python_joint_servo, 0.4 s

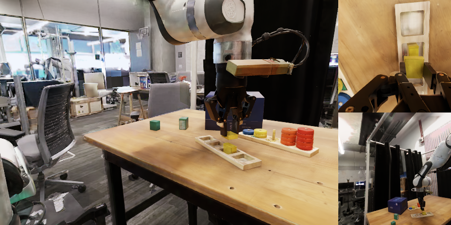R joints -4 3 3 -134 0 138 -68, 509 -8 63, 0 -1 -100, -92 38 0, 27. Camera 59 -307 224, 63 75 -21, 76 -65 -3
arm.servo_j([-0.072, 0.061, 0.057, -2.344, -0.007, 2.406, -1.190])
arm.gripper.move(0.027)

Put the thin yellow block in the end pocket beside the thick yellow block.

arm.servo_j([-0.137, 0.033, 0.005, -2.421, 0.020, 2.454, -1.407])
arm.gripper.move(0.000)
